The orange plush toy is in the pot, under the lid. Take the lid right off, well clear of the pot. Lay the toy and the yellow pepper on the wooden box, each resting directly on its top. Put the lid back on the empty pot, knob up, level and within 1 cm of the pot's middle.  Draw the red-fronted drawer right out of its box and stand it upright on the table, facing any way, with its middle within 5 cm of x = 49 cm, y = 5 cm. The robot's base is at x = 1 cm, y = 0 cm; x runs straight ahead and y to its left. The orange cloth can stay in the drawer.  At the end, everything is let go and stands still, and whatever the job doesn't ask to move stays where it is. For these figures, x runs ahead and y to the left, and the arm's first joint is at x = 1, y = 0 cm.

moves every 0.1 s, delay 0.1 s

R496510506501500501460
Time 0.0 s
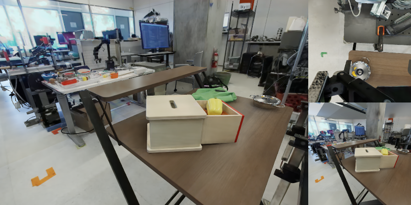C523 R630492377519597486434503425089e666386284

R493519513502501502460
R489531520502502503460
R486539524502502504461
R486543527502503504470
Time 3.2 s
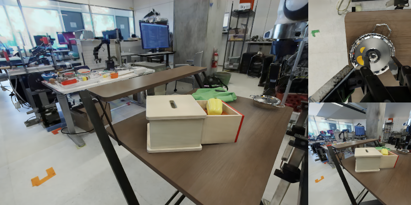C523 R617552399501600500426501433038e641401325

R500500503
R500500502
hold
hold
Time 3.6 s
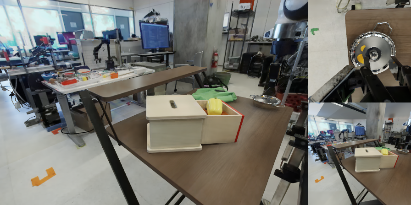C523 R617552400500600500426500433038e641401325

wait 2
R498510504
R496518508
R495524510
R496521509
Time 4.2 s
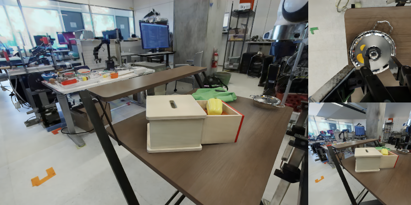C523 R617554401500600500426500432038e641402326

R498520507
R499516505
R499514504
R499511503
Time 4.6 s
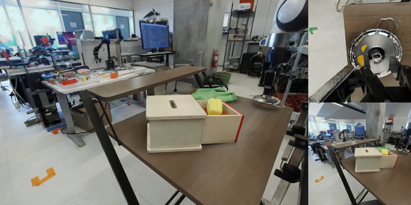C523 R616559402500600500426500432038e639406330

R499510502
R500509501
R500509500
R501510500
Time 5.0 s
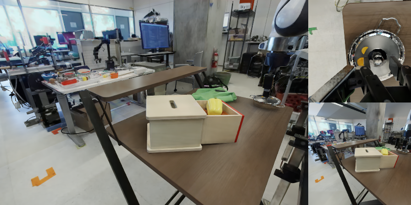C523 R616562402500600500426500433038e638408332

R500507500
R500505501
R500502502
hold
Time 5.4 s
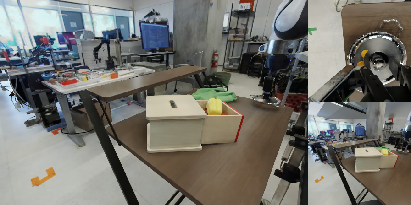C523 R616565401500600500426500433038e637409333

hold
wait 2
R500500500499500500462
R500500499499500499462
R500500499499500499465
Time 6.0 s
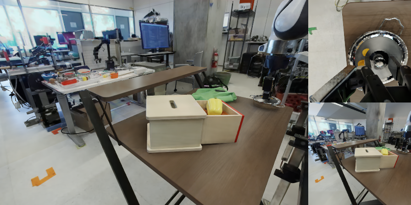C523 R616565402500600500426500432030e637410334

R500500499499500499475
R500500499499500499483
R500500498499500499483
R500500498499500499483
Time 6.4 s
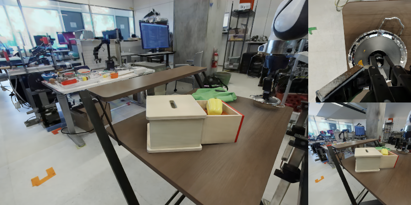C523 R616565402500600500426500432017e637410334

hold
hold
hold
hold
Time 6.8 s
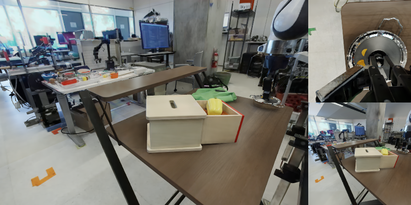C523 R616565402500600499426500432017e637410334

R502488498500505499490
R501477495499510499490
R491468486499517499490
R479460478500522500490
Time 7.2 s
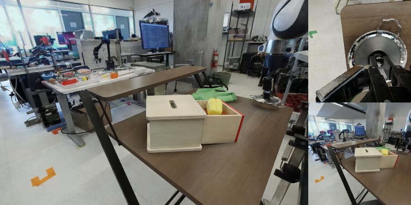C523 R616563402501600499423500436017e636409332

R469466470501522501490
R465475462502522501490
R467484459501520502490
R470490459501520501490
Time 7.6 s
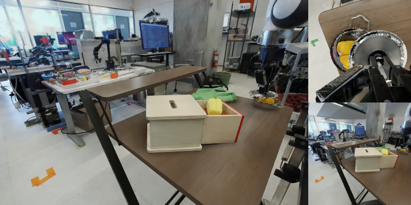C523 R606556396502600499412501453017e633405325

R471493461501520502490
R471494463502520502490
R480494473502515502490
R481499474502516502490
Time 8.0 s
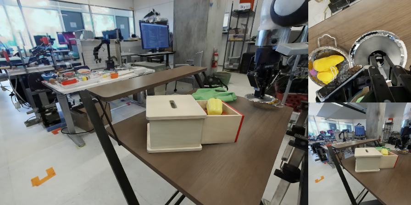C523 R595556385502600498405501470017e629403320

R480505474502519502490
R484506477502518502490
R486515481503518502490
R491522487503517501490
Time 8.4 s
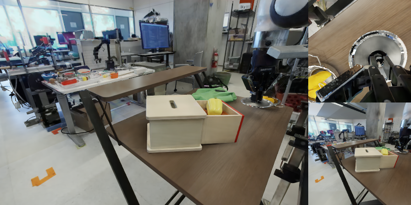C523 R588558378502600498401501485017e625404317

R495526491502515501490
R497526494502513501490
R497519497502510501490
R496515499502509502490
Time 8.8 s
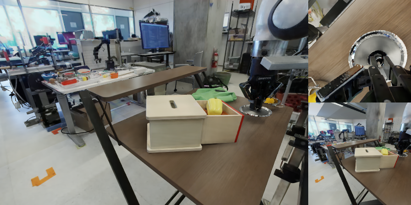C523 R587564374502600498400502498017e621407317

R495512501502507502490
R494511501502507502490
R495511502501506502490
R495511501501506502490
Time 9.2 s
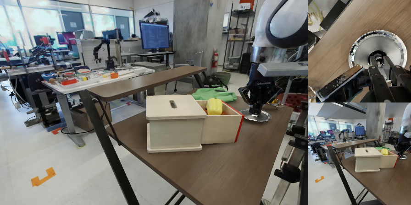C523 R587568374502600499400502504017e618409319

R495511501501505502490
R496511502502505503490
R496508502502504503490
R497505502501504503490
